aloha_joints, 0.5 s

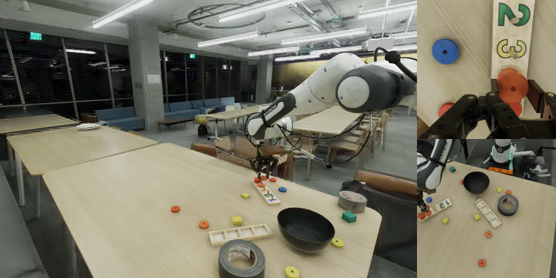R joints -12 37 -13 -90 9 127 8, 646 -270 66, -2 0 -100, 59 80 -1, 36. Camera 189 554 508, 69 -68 -26, -71 -71 -1
[-0.211, 0.651, -0.226, -1.571, 0.164, 2.213, 0.142, 0.43]

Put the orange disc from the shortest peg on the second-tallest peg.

[-0.217, 0.683, -0.220, -1.567, 0.174, 2.293, 0.136, 0.23]
